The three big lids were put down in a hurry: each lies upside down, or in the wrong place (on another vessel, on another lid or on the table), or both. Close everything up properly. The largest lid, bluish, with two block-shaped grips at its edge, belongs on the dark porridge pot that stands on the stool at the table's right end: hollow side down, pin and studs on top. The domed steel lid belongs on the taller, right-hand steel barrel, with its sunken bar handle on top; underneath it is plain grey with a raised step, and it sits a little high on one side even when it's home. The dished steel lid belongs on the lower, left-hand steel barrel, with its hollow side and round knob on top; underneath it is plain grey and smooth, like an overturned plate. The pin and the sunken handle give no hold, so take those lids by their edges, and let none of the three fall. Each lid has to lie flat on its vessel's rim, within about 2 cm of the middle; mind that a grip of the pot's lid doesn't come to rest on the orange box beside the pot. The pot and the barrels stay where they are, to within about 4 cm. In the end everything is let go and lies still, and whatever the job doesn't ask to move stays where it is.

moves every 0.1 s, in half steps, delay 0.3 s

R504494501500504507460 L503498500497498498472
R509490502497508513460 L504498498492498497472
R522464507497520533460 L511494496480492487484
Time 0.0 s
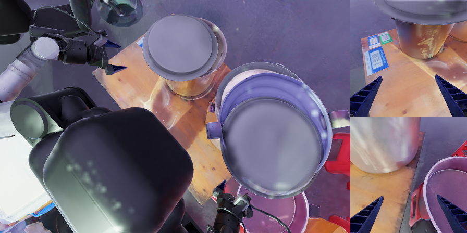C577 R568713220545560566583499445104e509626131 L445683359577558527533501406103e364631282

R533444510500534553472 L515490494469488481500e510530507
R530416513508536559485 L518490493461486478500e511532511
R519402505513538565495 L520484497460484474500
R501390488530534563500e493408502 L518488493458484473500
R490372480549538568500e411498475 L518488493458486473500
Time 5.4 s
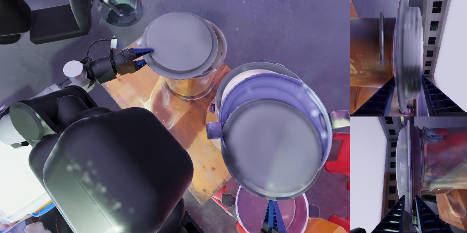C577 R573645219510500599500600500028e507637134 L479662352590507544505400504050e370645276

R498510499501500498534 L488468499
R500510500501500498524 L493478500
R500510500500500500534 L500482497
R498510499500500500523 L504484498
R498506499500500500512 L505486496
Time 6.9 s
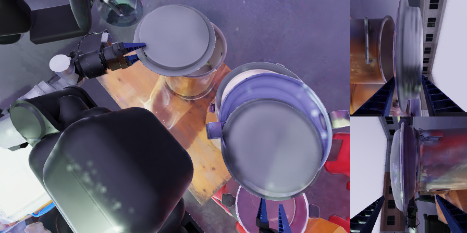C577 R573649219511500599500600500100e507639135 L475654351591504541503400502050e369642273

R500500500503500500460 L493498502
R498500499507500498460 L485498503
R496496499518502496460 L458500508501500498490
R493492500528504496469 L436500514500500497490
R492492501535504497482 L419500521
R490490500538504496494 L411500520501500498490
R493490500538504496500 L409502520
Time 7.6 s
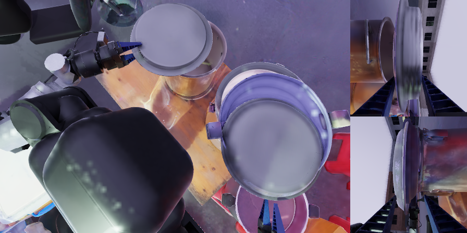C577 R572648219512488599503599512043e506645139 L468653352592502540501400502050e369642271

R494490501536504495500e490564555 L410504519
R495488509531504496500e491556554 L408504515500496500490
R499484514524502495500 L408504515
R501482521515500497500 L408506515
R503480525511500499500 L407506512
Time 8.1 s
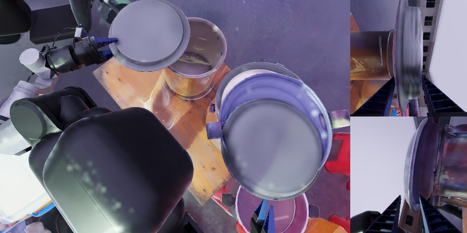C577 R570645219514456589507590543037e503659149 L445653356592500539500400501050e369641268

R504478528508500499500e499522527 L407506512500496500490
R504478528e499520527 L407504512500494500490
R505478524 L409502510499494502490
R503480520 L409502510
R502486517 L407502509500494503490
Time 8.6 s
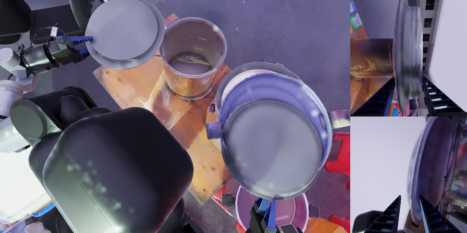C577 R571641226514448584508586551037e502665156 L422654358591500541500400501050e367639271

R501488516 L407502509500492503490
R500492510 L415500508499492502490
R501494506 L424498507499492502490
R500496503503500500463 L449498504
R500498503503500500463 L470498502e502504514
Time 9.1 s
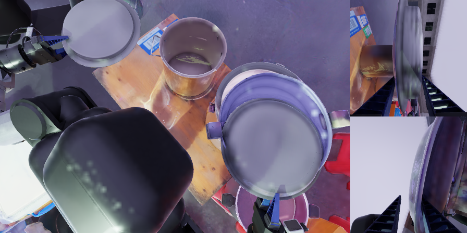C577 R572637229514448584509585551037e503666158 L399655360589503545502400502050e366636277

R499498502500500500479 L489496501
R499500502500500500481 L495496504
R499500502500500500481
R500500500500500500481
hold
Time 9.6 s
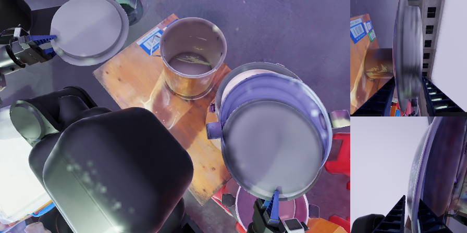C577 R572637229514447584509585552020e503666158 L392655361588503547502400502050e366636281

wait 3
R500498500
R500496500
R500486500503500500490
R500478500
R501470498506500499490
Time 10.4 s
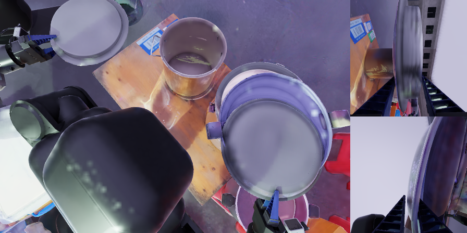C577 R572637230514447584509585552020e503666158 L392655361588503547503400502050e366636281

R501464498506500499490
R501456498507500498483
R500450497508500496484
R498438496512500497484
R498432499511500499484e503510515
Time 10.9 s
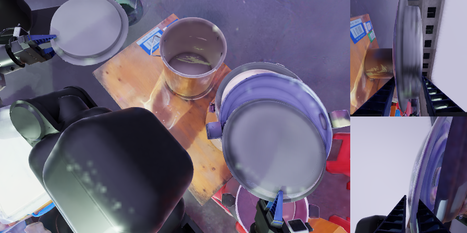C577 R572630230514444582509583555017e503666158 L392655361588503547502400502050e366636281

R497434498510500497490e505512516
R498438496511500496490
R498458496508500496490
R497474498
R500484497
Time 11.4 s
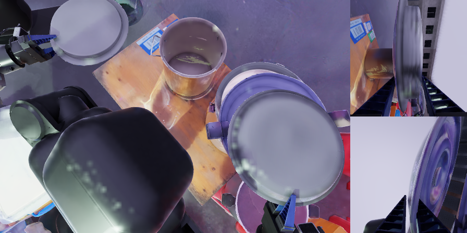C577 R572615230513438577510578561017e504668160 L392655361588503547502400502050e366636281

R500488497
R500492497
R498492496
R498492496
R500494497
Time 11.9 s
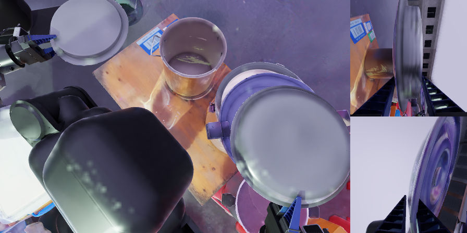C577 R572613230513437577511578562017e504668160 L392655361588503547502400502050e366636281

hold
hold
hold
hold
R494498508500496497490
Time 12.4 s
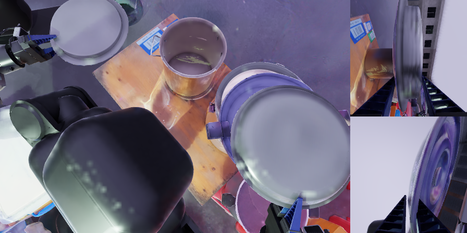C577 R572612229512436576511577563017e507667160 L392655361588503547502400502050e366636281

R487494517499492494490
R466486547493476482490
R448478574486462472490
R435472588484454465490
R430474595482452461490e632474538
R424474595480452457490e638460553
R425472594481454455490
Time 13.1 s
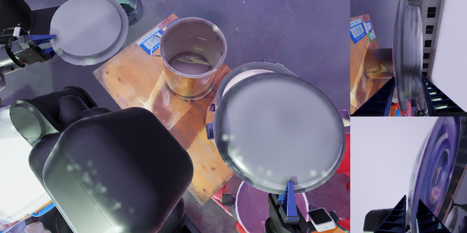C577 R561607243481443580511580559017e523664163 L392655361588503547502400502050e366636281

R422476594477456455490
R421478593475458453490
R419480589475460450490
R417482588475464448490
R415484584476468446490
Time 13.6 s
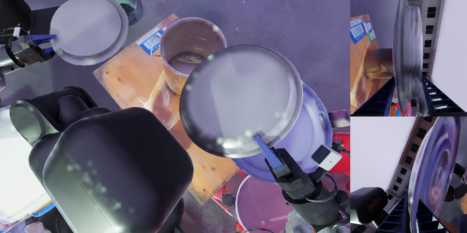C577 R540601268431479569522585548017e556646180 L392655361588503547502400502050e366636281

R414484583476472446490
R416488579480476441490
R418494573482478438490
R429502569490482437490
R437510565499484436490
